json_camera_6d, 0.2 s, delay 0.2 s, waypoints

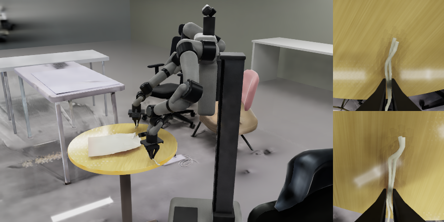R -188 86 2085, -1 94 35, -100 0 -3, 8. L -75 233 1675, -2 93 36, 84 -18 51, 7. Base. Camera 815, 0 -94 -34
{"right": {"position": [-0.188, 0.086, 2.085], "rotation": [0.028, 0.349, -0.937, -1.000, -0.002, -0.030], "gripper": 0.008}, "left": {"position": [-0.075, 0.233, 1.675], "rotation": [-0.543, -0.312, 0.780, 0.840, -0.183, 0.511], "gripper": 0.007}, "base": [0.000, 0.000, 0.000]}

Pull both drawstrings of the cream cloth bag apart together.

{"right": {"position": [-0.215, 0.099, 2.052], "rotation": [0.172, 0.346, -0.922, -0.985, 0.054, -0.164], "gripper": 0.000}, "left": {"position": [-0.039, 0.238, 1.661], "rotation": [-0.661, -0.272, 0.700, 0.751, -0.232, 0.619], "gripper": 0.000}, "base": [0.000, 0.000, 0.000]}
